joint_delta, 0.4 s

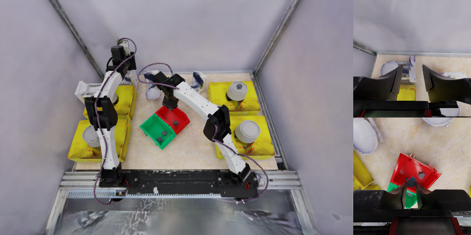R joints 45 134 136 -76 17 60, 371 33 136, 38 0 -92, -28 -95 -11, 26. L joints -2 133 123 -14 -6 1, 660 297 195, 91 7 -41, 5 -100 -6, 55. Camera -111 -23 857, 49 3 -87, 0 -100 -3

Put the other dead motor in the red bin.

R504523415552520604474 L497524508515489498499
